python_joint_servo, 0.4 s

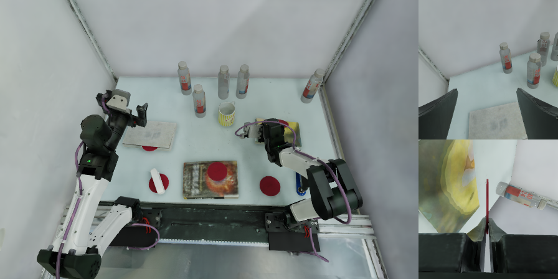R joints 19 83 35 12 22 -75, 380 -273 112, 84 -11 -53, 52 -6 85, 4. L joints -7 44 49 -4 5 14, 307 270 363, 98 -19 4, -18 -96 -23, 87. Camera -175 -24 950, 50 5 -86, 4 -100 -3
right.servo_j([0.332, 1.445, 0.613, 0.212, 0.386, -1.302])
right.gripper.move(0.004)
left.servo_j([-0.118, 0.763, 0.859, -0.070, 0.085, 0.244])
left.gripper.move(0.087)

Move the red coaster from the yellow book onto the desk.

right.servo_j([0.229, 1.640, 0.839, 0.204, 0.271, -1.392])
right.gripper.move(0.000)
